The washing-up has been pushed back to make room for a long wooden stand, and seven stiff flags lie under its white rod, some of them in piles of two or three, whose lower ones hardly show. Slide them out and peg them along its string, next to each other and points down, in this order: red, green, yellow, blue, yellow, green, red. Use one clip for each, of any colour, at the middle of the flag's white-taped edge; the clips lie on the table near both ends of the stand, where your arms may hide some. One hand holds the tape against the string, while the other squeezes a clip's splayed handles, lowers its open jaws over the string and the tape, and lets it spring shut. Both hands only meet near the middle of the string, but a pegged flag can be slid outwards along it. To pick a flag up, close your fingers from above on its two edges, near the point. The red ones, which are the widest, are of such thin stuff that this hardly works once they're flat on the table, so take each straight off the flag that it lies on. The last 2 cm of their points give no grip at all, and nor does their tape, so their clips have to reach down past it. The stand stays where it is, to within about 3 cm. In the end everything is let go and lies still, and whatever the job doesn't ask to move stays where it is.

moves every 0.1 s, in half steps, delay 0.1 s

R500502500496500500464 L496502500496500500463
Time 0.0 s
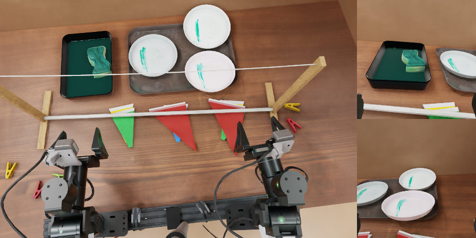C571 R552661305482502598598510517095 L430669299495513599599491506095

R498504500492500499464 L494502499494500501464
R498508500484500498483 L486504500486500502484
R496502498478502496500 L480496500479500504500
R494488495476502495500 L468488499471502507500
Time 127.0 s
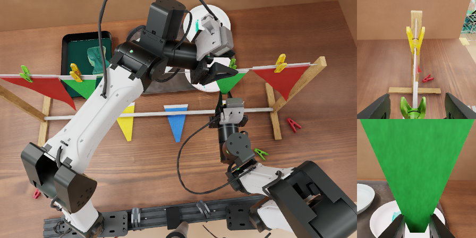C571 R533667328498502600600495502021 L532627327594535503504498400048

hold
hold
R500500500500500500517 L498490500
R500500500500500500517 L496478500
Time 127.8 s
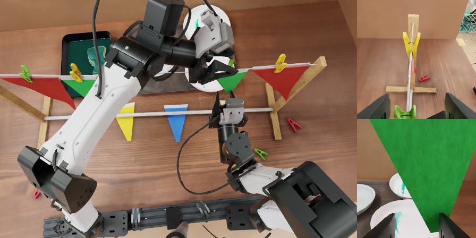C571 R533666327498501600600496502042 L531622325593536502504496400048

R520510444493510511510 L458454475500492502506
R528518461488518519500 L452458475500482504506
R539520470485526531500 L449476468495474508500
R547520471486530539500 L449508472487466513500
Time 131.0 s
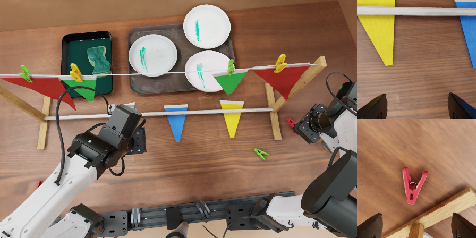C571 R601696311498598522427514433058 L465684297509594534599489503053

R509508507497522530500 L448554515486468519500
R504506504498516522500 L459544512488476515500
R496504500498510514500 L471528507493484511500
R494504497497508510500 L477520504495490512500
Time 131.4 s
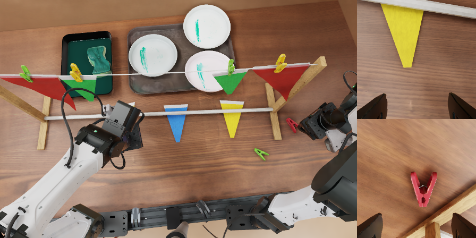C571 R604697313488597522419503441058 L459691298500596528598495518053

R495504493497506508500 L482516502497494510500
R495504493497504508500 L482516502495494510500
R495504493495504508500 L484516502495496510500
R495504493495504506500 L484516502495496510500
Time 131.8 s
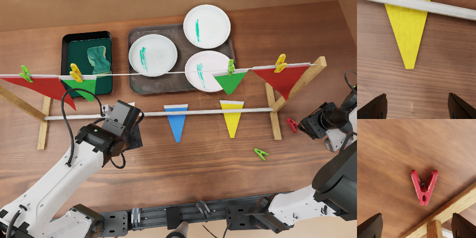C571 R604697313487597522418502443058 L459692299498596528598496520053

R496504496 L486510502497496508500
R498502496 L490504503
R498502496 L494502501
R498502496
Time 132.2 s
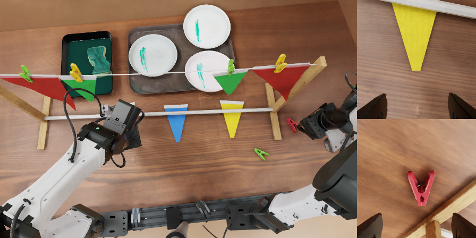C571 R603698313485597521417500444058 L457693299495596527598500521053

hold
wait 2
R498514498502498502500 L500506504496500498500
R498526498506496505500 L499512506492500497500
R494550495509492509500 L500526516481502494500
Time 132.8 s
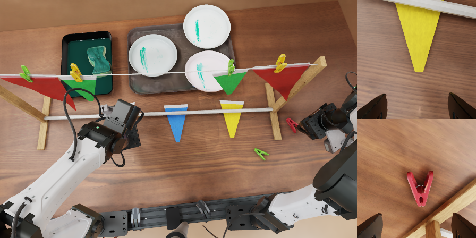C571 R604698313485596522417500444058 L456694299493597525597501523053

R489572493511488513500 L505534529473504489500
R483568490507488511500 L512540539467506484500
R481552492503490508500 L516536542470508481500
R482530496502492504500 L521524532478510482500
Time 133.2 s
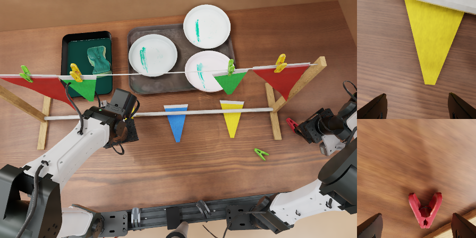C571 R604707313481595526418499443058 L453702302492599509596505526053

R486522497502494502500 L522520524488510483500
R487522495500494502500 L524516521494508485500
R487522493500494502500 L520514518495506487500
R487522493500494502500 L520512518499506488500
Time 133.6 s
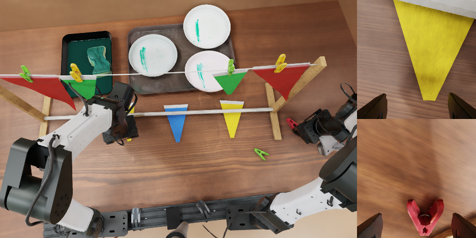C571 R604709313480594527418499442058 L453708304496600498597504524053

R487520493500494502500 L518510520503506488500
R487520495 L518508518503506490500
R487518493 L517506510503504492500
R487516493 L515506508501504492500
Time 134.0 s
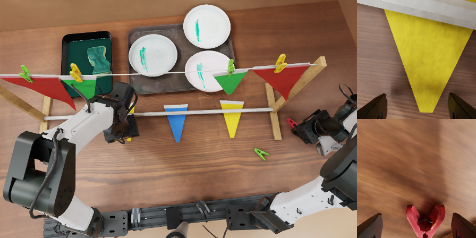C571 R604710313479594527419499442058 L453710305498600498597503523053

R487512493 L515508506501504492500
R489512493 L514512502499504492500
R489512493 L514514502499504492500
R489512493 L512512497499504494500
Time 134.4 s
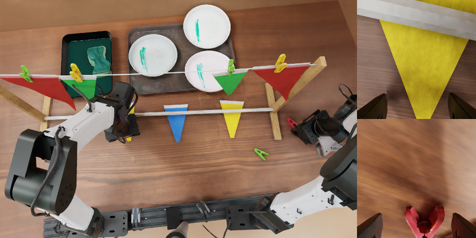C571 R603711313479594527419499442058 L453711307498600499597502523053

R490510495 L511510495499504494500
R494506497 L511506493497504494500
R496502500 L511506493497504494500
L511506493497504494500
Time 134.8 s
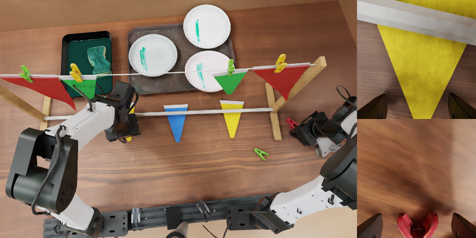C571 R602712312478594527420498441058 L454712307498600499597502523053

L511506493497504494500
L511506493497504494500
L509506493497504494500
L509506493
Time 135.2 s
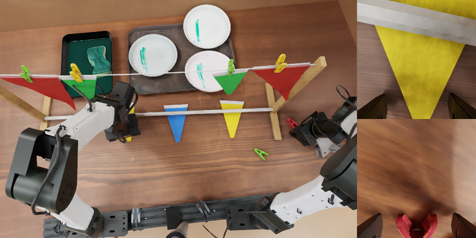C571 R602712312478594527420498441058 L454712307499600500597501523053

L507506493
L505506492
L505506492
L505506492
L505506492
L505506492
L505506492
L505506492
L505506492
R500500500500500500460 L505506492498500498460
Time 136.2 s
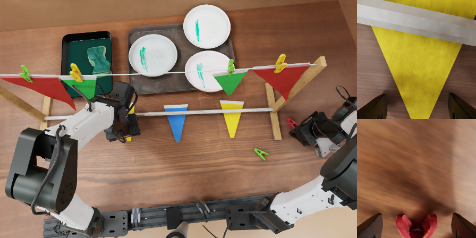C571 R602712312478594527420498441058 L454712307500600500598500522053

R500500500500500500460 L505506492498500498460
R500500500500500500463 L505504490496500498481
R500500500500500500479 L503504490496500500485
R500500500500500500486 L503504490496500500485
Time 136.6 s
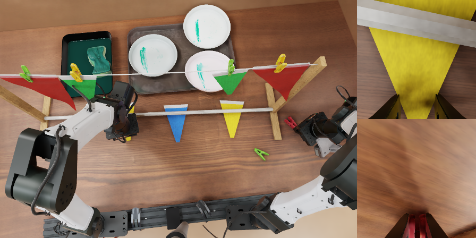C571 R602712312478594527420498441014 L454712307501600500598499522030

R500500500500500500487 L503504490496500500485
R500500500500500500487 L503504492
R500494498 L501496488
R500488496 L500490484
R500476498 L506488466
R502462500 L510488449
R504448502 L513486435
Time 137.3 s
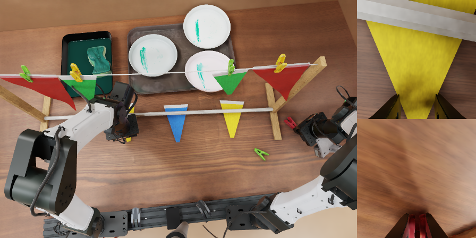C571 R601712311477594525420496441014 L454712305501600499598499521030

R513434511505500492490 L515484435
R520434520509500489490 L515484439
R524438523511500489490 L514482443504494500490
R520454518509500491490 L513480457506494501490
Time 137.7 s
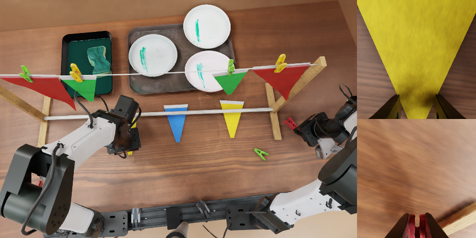C571 R600707310475594524420494441014 L457712294501600496598500519030

R518462516507500491490 L509480471508494501490
R518466516507500491490 L505480490508494501490
R518466516507500491490 L502480502508494501490
R518466516507500491490 L501480508508494501490
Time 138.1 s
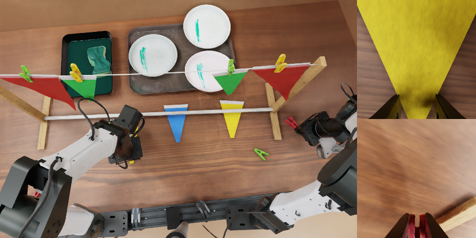C571 R600706310475594524420494441014 L458712287501600495598500520030

R518466516507500491490 L501480508508496501490
R517472514507500493490 L501480508508496501490
R509486507 L501480510508496501490
R504496500 L501484510508498501490
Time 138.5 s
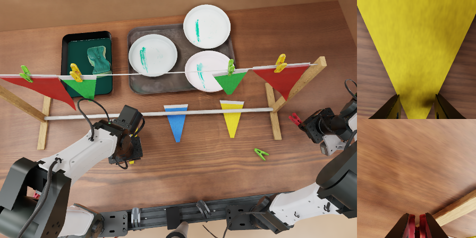C571 R602702312478594527420499441014 L458711287502600496598499521030

L499490508
L499494506
L497496506
L497498506
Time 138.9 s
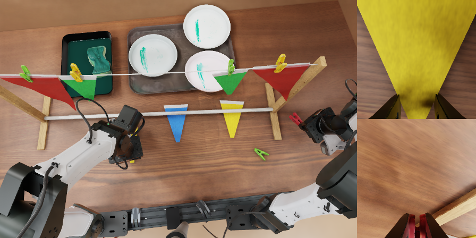C571 R602702312478594527420499440014 L459710288502600498598498522030

L497498506
L497498506
L499498506
L500498504
L502498504
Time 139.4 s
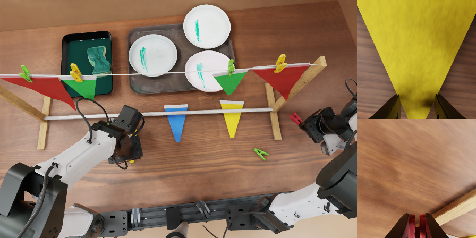C571 R602702312478594527420499440014 L458710288501600498598499522030

L502498504
L502498504
L502498504
L502498504
L502498504
L502498504
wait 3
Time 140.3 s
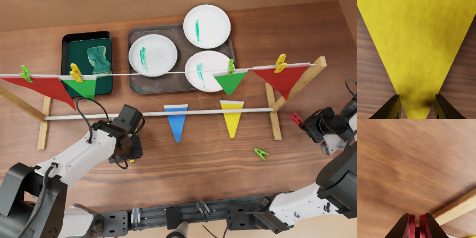C571 R602702312478594527420499440014 L458709288501600499598499522030

hold
R496494500502496498490 L500500498504500500490
R494488499504492498490 L502498496508502501490
R488468499510482497490 L503496490518502502490
R484452498517472494490 L502498484526504505490
R474428501527458491490 L495500473529504507490
R464412502533448490490 L489500475531502509490
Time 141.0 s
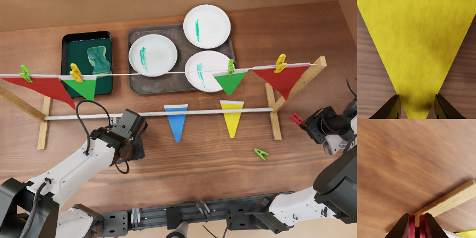C571 R601697311478593529426503433014 L461707289503599512598495518029

R453398505539440488490 L484496480533502510490
R449392509544436487490 L484496484533500512490
R444388512546434485490 L481494490535500512490
R438388511546432485490 L479494494535500512490
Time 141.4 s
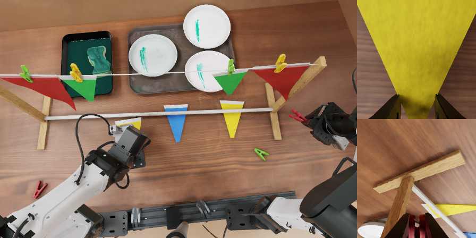C571 R594681310475589538447520417014 L462703288503594534599492513029

R432386515548432487490 L476492499535500512490
R426386516548430487490 L478492502535500512490
R422388518550430487490 L477492506537500512490
R420388517550430487490 L477490508537500514490
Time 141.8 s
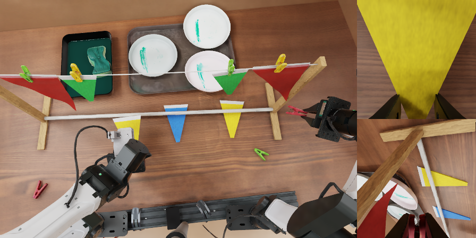C571 R585662309468583546478540411014 L462699290504584554599490508029

R418392517549432489490 L475488511537500514490
R417392519549432491490 L474486513536500516490
R415398519551432491490 L476484516534500518490
R415400519551432493490 L476484516534500520490
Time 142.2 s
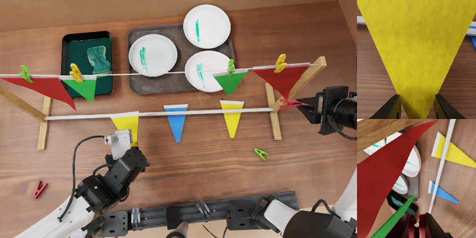C571 R573645311457575550510559420014 L462693294504569572599488506029

R416406517551434493490 L478486516530500519490
R417408521551434495490 L476490514528500521490
R417420523549434497490 L479492512524498521490
R419430527548434499490 L481496510520498522490
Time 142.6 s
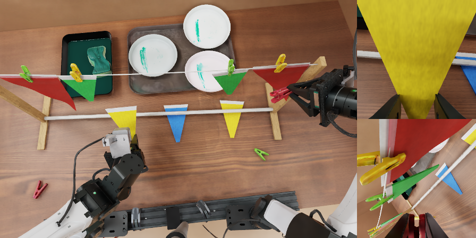C571 R560629312445566552537575445014 L462686299503553585599488504029

R418440529546436501490 L483498510518498520490
R418442531548436501490 L483502510516498522490
R416448531548438501490 L481508508512500523490
R416454531548438501490 L481510508510498523490
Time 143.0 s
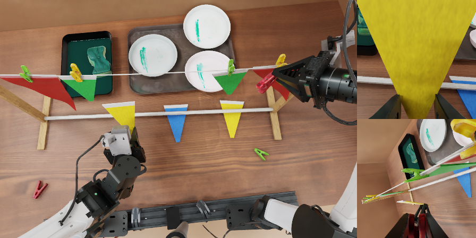C571 R548618316431556546554582480014 L463679303502539592599489503029

R414464533548440501490 L485510508510500521490
R412468537550440503490 L483514510508498521490
R408478536550442503490 L481516510506498523490
R404484534550442503490 L483514510506498523490
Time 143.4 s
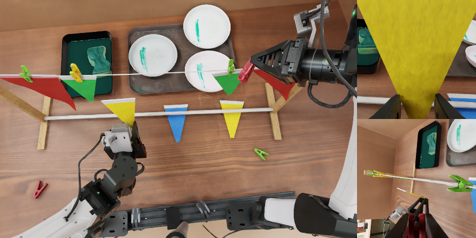C571 R535612320420548537557580519014 L463674306501528596599490502029

R398492529548444503490 L483514512506498521490
R394496529548444501490 L485514512504498521490
R389504522548446501490 L485518512502498520490
R385512522552446502490 L487514513504500519490
